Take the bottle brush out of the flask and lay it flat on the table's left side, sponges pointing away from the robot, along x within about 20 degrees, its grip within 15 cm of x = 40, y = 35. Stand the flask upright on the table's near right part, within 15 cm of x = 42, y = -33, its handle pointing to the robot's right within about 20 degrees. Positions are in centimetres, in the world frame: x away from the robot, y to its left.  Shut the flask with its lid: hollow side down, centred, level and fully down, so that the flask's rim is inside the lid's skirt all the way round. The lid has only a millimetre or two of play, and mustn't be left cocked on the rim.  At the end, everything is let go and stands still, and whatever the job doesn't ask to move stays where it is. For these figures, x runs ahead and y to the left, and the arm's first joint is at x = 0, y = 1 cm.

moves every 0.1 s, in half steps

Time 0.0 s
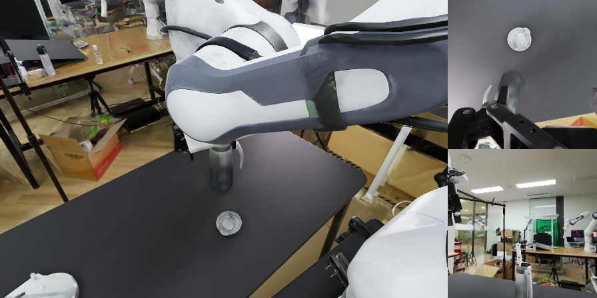C539 R494597364503597525405510470088e580511268

R517512539480514510500
R535524579459528518500
R550534615441540527500
R553538639431544529500
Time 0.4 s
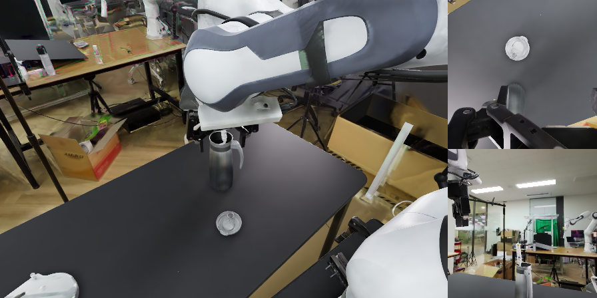C539 R501600373496599509401497484088e578508276

R549540646426544529500
R541540649426544529500
R535538648427544531500
R535536650429542530500
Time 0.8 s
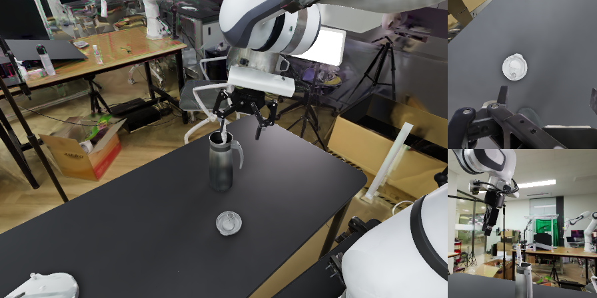C539 R510606392478595477403481513088e568504302

R536536652430542532500
R538534655430542532500
R539534657430542532500
R541536661431542533500
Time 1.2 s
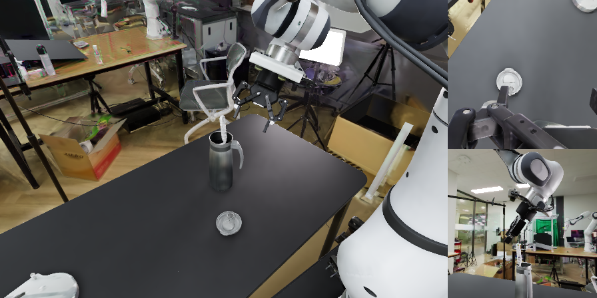C539 R517610409459580457412476541088e562509328

R538536660431542533500
R536536657433542532500
R521536640436538530500
R506536623440534528500
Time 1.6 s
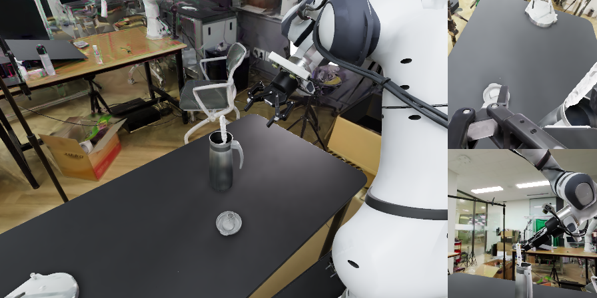C539 R524618431433552447431481570088e565529359

R479534595447530524500
R457530574452526521500
R430526546459522518500
R413522526465518515500
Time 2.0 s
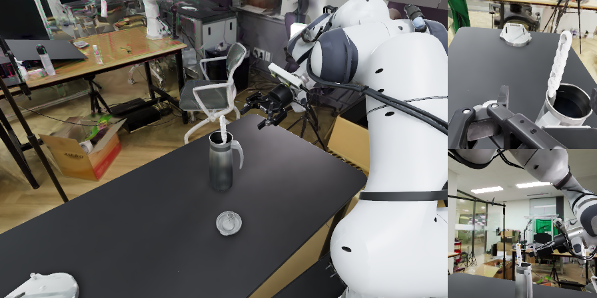C539 R518625439420532448444492582088e568545371

R434508515476512510500
R461496513485508507500
R484490517494506501500
R495486519
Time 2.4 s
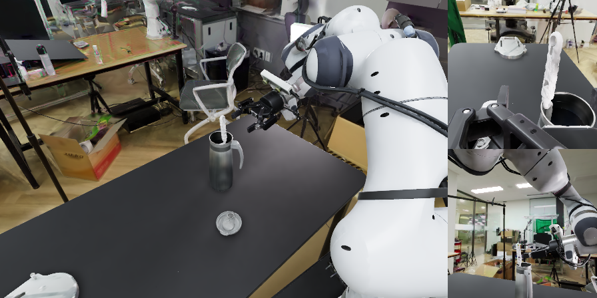C539 R512627439418525448446496584088e567549373

R497486518
R499486517
R500490514
R501494509
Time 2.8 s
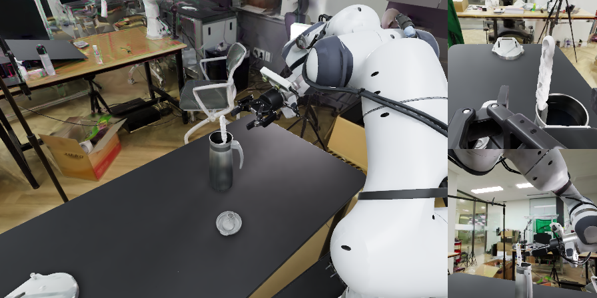C539 R511626441418525449447497585088e567549373

R500498504
hold
hold
hold
hold
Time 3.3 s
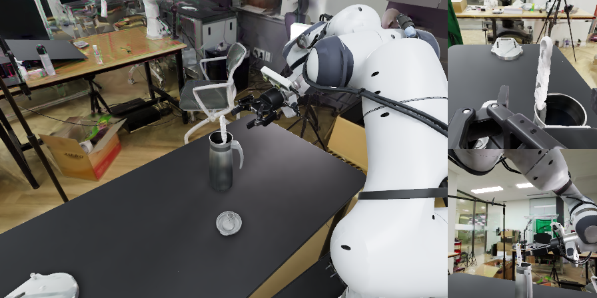C539 R511626441417525450447497585088e567549373

R477506486498500501465
R460508478500500500465
R456510475500500500467
R455510469500500500478
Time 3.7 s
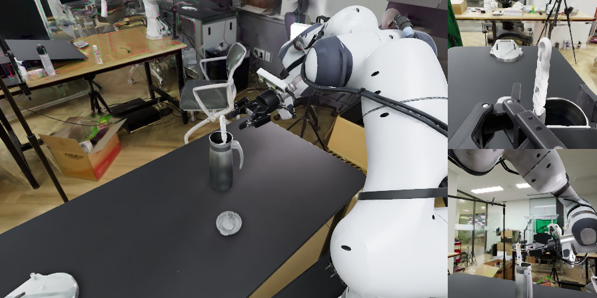C539 R508626440417524449447497585065e567549373

R459508469501500497488
R464506468
R473502472
R478498472
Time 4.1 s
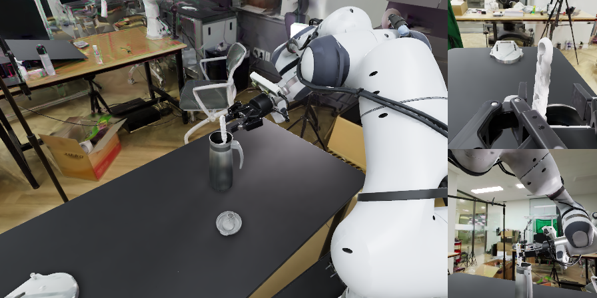C539 R502629438418523448447498585053e564549373

R481496474
R481498474
R481498474
R481500474
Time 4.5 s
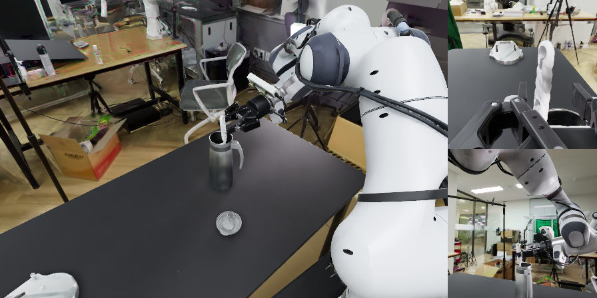C539 R500629436417523449447499585053e563547372

R484500475
R489498479
R495496480
R497496483
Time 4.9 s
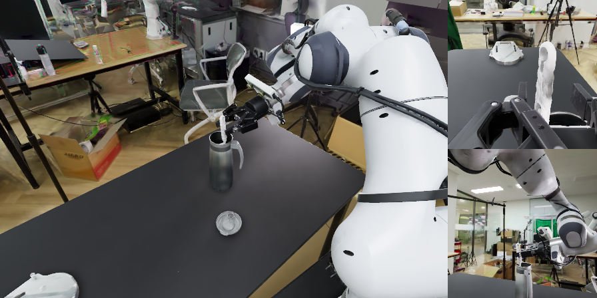C539 R498629435417523449447499585053e563547372

R498494482
R498496485
R498496485
R499498487
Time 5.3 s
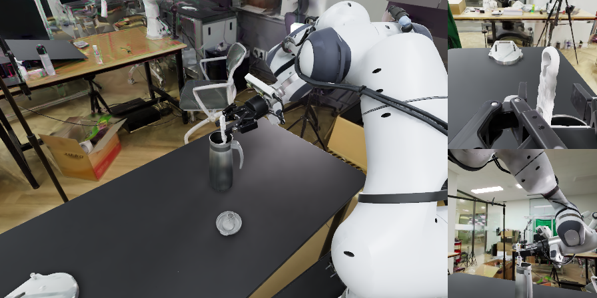C539 R498629435417524449447498585053e562545371

R501502490
R504504495
R504504500
R504504502
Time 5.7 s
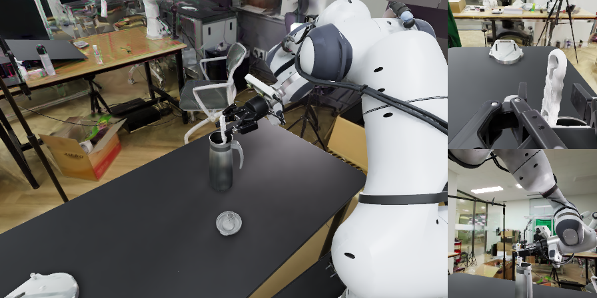C539 R498629433417525450447497585053e562543370

R502502503
hold
hold
hold
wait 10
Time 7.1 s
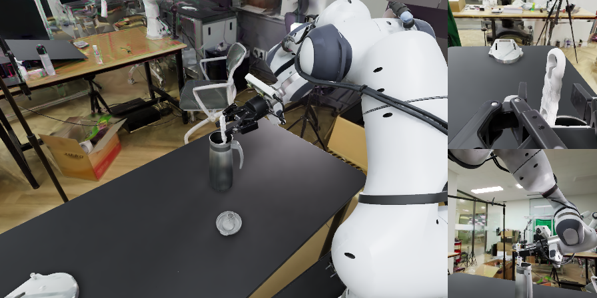C539 R498629433417525450447497585053e562543370

R500502500498500501460
R500500500498500501460
R499498498498500501460
R499496498498500501460
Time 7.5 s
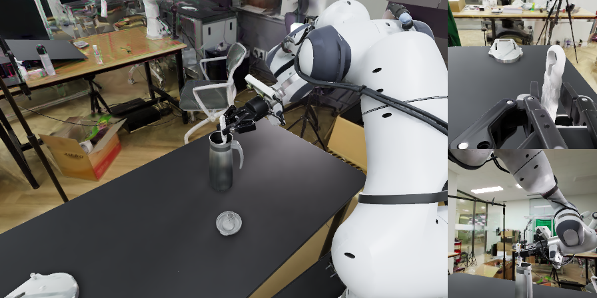C539 R498629433417525450447497585025e562544370

R499496498498500501471
R499496498498498501481
R499496498498498501482
R500498500500500500482
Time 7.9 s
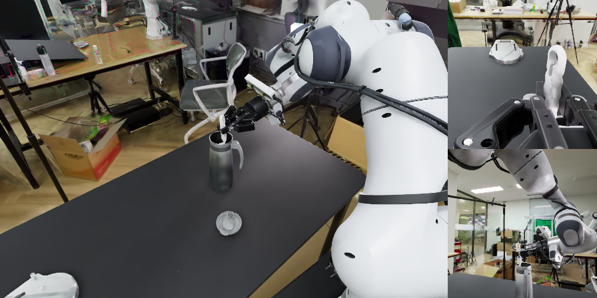C539 R498629433417525449447497585019e562544370

hold
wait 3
R500484514494500499490
R497470530491500496490
R497448540488500496490
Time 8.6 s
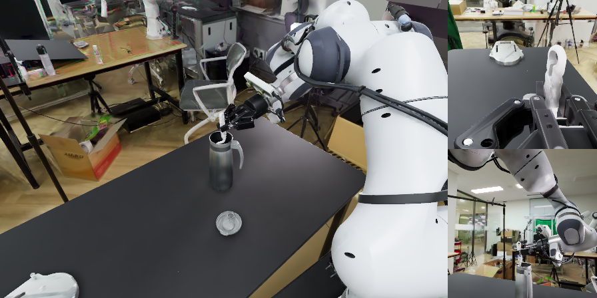C539 R498628434418525449447499585019e562544370

R497432544489500497490
R499416540490500499490
R502404534492500498490
R502386527493500500490
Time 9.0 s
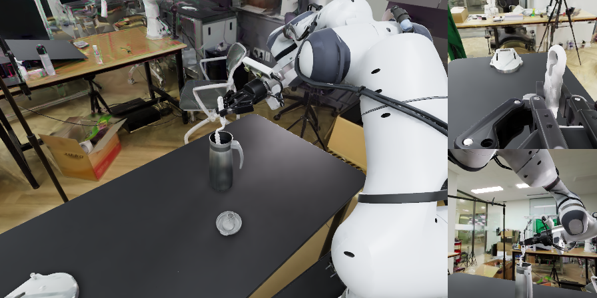C539 R497617440418524448447504585019e562545371

R502370518
R501352509
R502340503
R503334498
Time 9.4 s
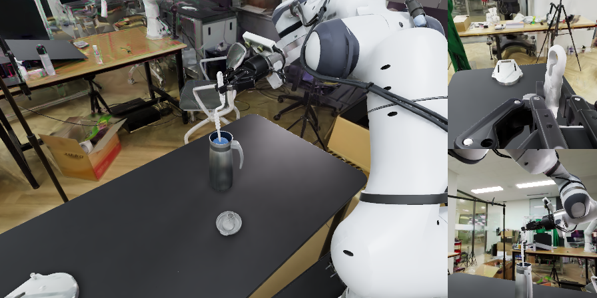C539 R496594443419523447446505584019e564540368

R505332497
R500342488502500499490
R494352483
R477382463510492496490
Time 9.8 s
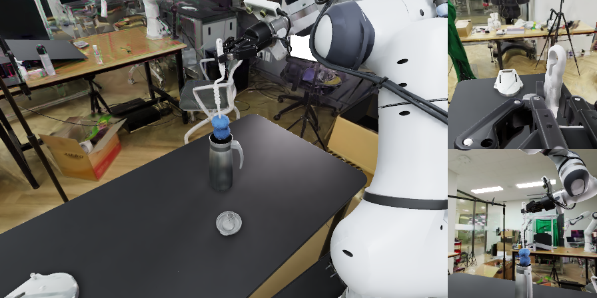C539 R496573442419524447446504584019e565534364

R462408446516486495490
R441452417525478491490
R424488392534470486490
R408524367543464483490
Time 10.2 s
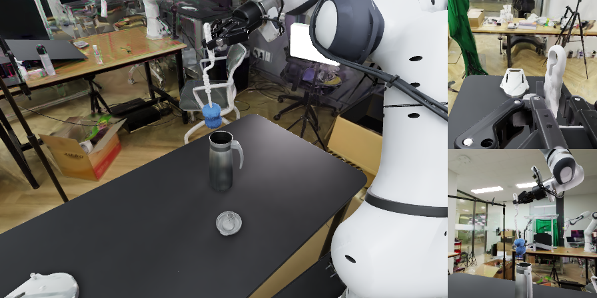C539 R489561433425530441438498578019e562528359

R398546351550460483490
R396558343557460481490
R400562339558458483490
R409568342560458484490
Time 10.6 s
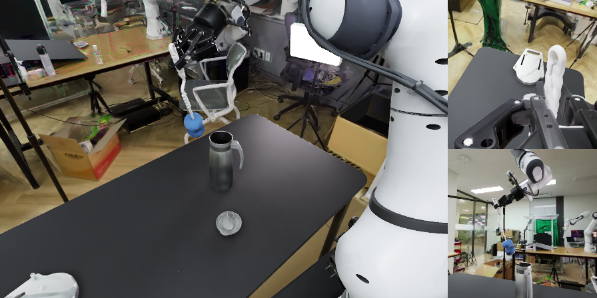C539 R470566412442550436422488561019e554520347

R418574346562458485490
R434594360562456485490
R446610368562456485490
R461634385562454485490
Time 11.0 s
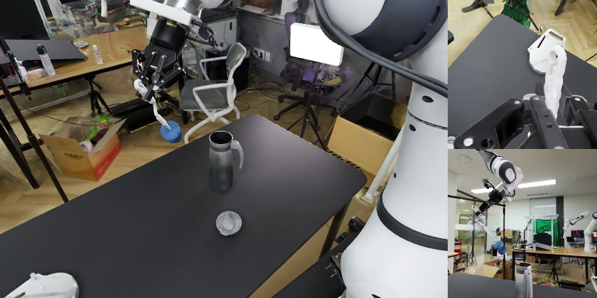C539 R453579388463573442408481534019e548513332

R473652396562454485490
R485668408562452485490
R489674415562450485490
R493676420562448485490
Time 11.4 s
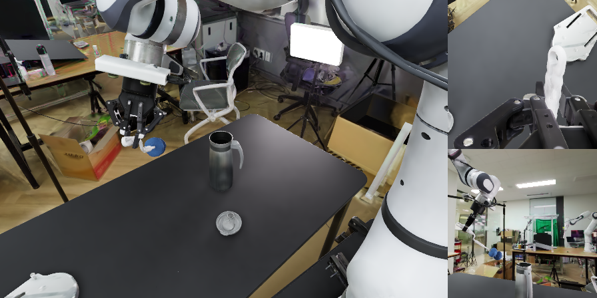C539 R446603374481589458402483508019e545511324

R492672423561448488490
R490668424561446488490
R487668426561446488490
R481668427560446486490
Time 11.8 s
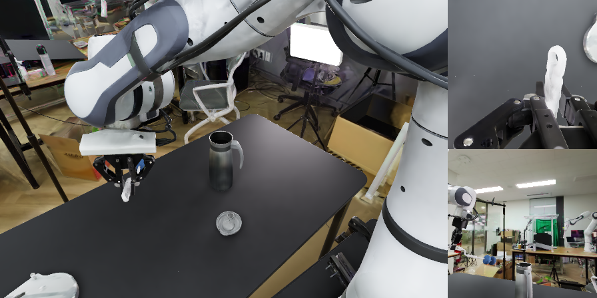C539 R443629361497598482402493480019e539512321

R473668427558448487490
R469668427554450488490
R463666429552450489490
R466662441544456491490
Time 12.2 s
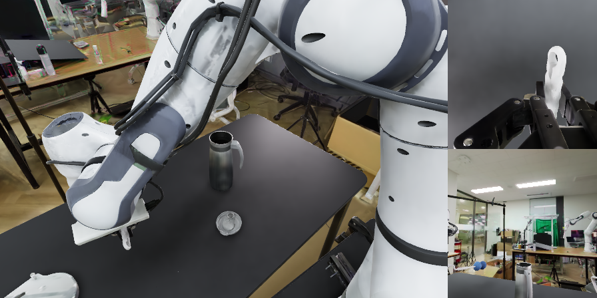C539 R439654349507599510410511459019e527518321

R467660450539460495490
R471652469528470496490
R470646481521476499490
R471630495513482502490
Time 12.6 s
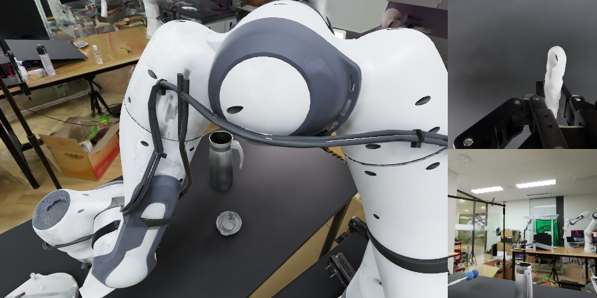C539 R438677342510596525416521451019e513529320

R473618502508486505490
R476598503503488505490
R478584502503490505490
R478552499503490505490
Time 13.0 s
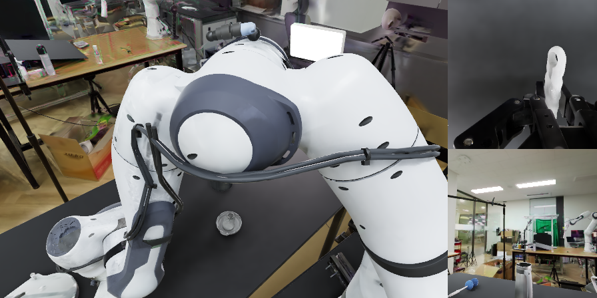C539 R437693344510596526416522450019e505539321

R479526497503490505490
R480508494501488506490
R482500494500488504490
R487498494500488504490
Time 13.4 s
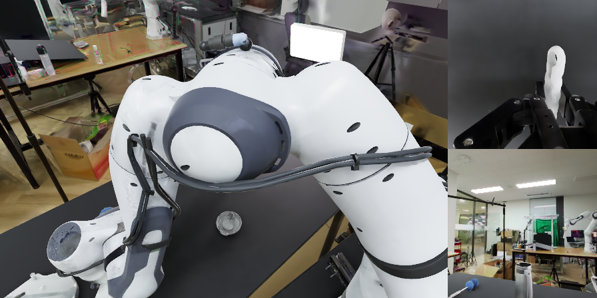C539 R436695344510596527416522450018e503542321

R489500493500490504490
R491500494499490503490
R497500495501494502490
hold
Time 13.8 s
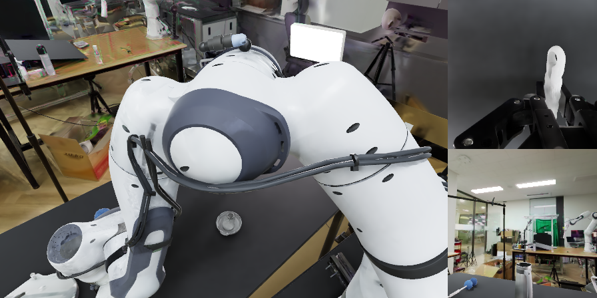C539 R435695343507596527418521447018e503542320

hold
hold
hold
hold
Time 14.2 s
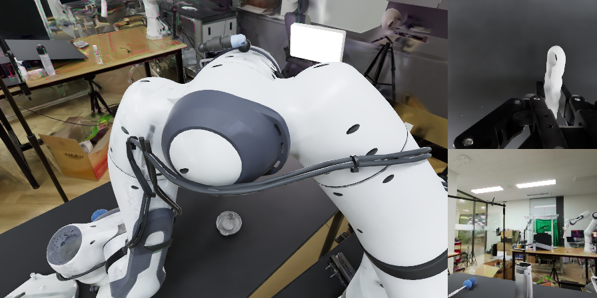C539 R435695343507596528418521446018e502542320

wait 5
R502504499
R502510499
R500516500
R500520500
R499522498
R497520499
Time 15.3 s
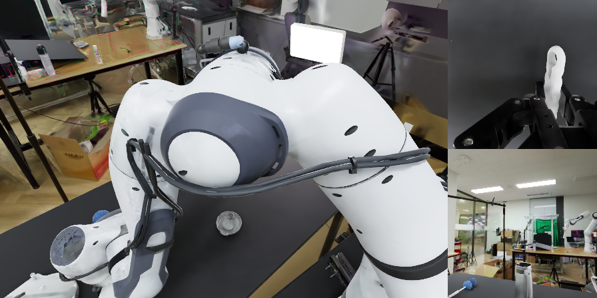C539 R435696343507596528418521446018e502542320

R496516498
R496514498
R494514499
R494514499
R494512499
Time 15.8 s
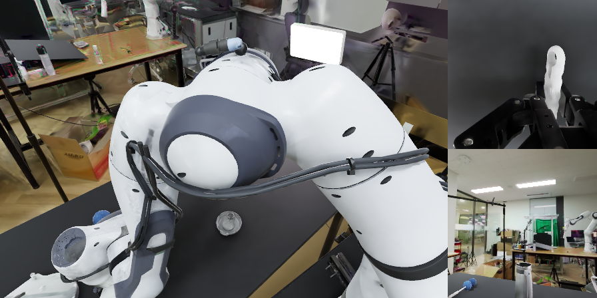C539 R436697343507596528418521447018e502543320

R493510500
R493506500
R494502501
R497498502
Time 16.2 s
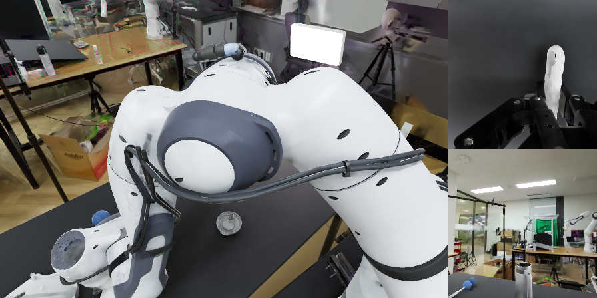C539 R435699343507596528418521447018e501544320

R498496504
R499496503
hold
hold
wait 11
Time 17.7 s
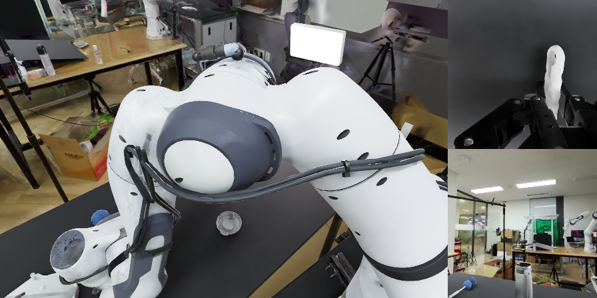C539 R435699343507596528418521447018e501544320

R503498501500500500540
R503496501500500500540
R503496501500500500540
R502496499500500500540
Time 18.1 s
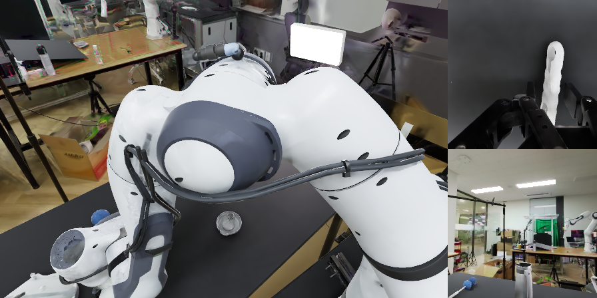C539 R434698343507596528418521447037e501544320

R502464496499500498540
R502434492497500499540
R516408507497498499532
R534394521493496497522
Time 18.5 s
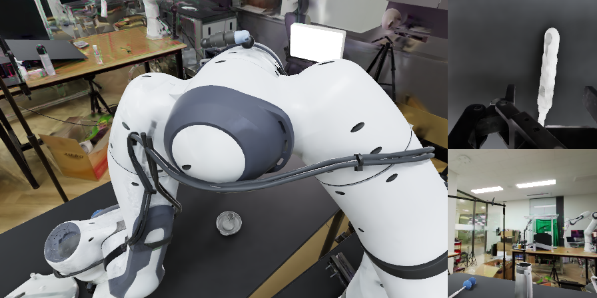C539 R433691344504596529418520446080e505539320

R556392545491496496512
R571396562488494496500
R584404582485494495500
R593408593483492496500
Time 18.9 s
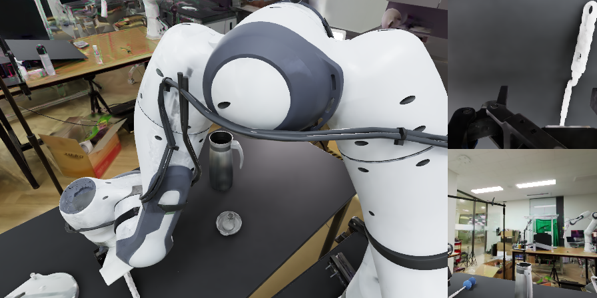C539 R440676357504597526420518443088e516528325

R595412599482490497500
R593412600483490499500
R590414599482488502500
R586414597482488502500
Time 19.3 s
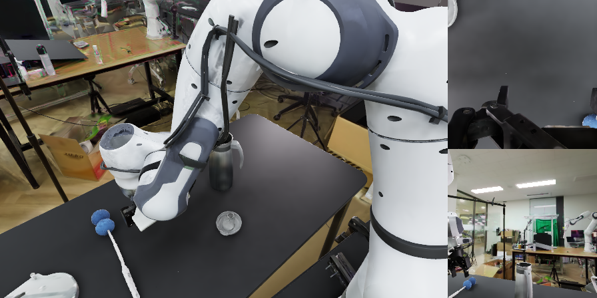C539 R453663377503598520422515439088e530520329

R583414596482488502500
R583414596483488499500
R579414597483488499500
R576416596482488502500
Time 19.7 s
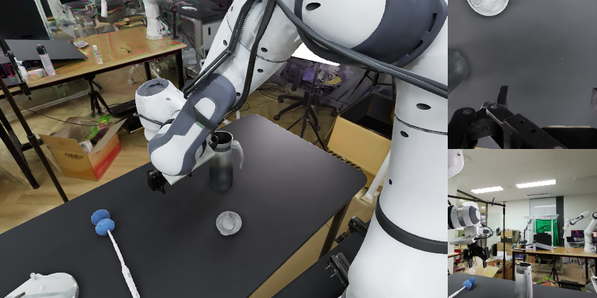C539 R467650395503599514425511435088e541514331

R567420600482488502500
R559424607483488503500
R550434610483488503500
R543442615483488503500
